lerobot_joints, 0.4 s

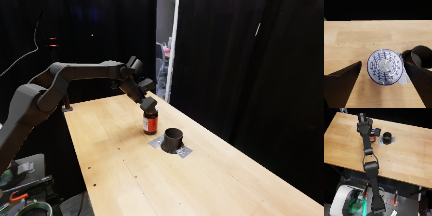R joints 29 136 126 -44 18 21, 548 242 132, 64 0 -76, 2 -100 2, 82. Camera 247 -324 474, 48 74 -47, 86 -51 6
{"j1.pos": 29.0, "j2.pos": 135.8, "j3.pos": 125.8, "j4.pos": -43.7, "j5.pos": 18.4, "j6.pos": 21.2, "grip.pos": 95}

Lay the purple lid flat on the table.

{"j1.pos": 29.1, "j2.pos": 135.8, "j3.pos": 125.8, "j4.pos": -43.7, "j5.pos": 18.6, "j6.pos": 21.4, "grip.pos": 60}
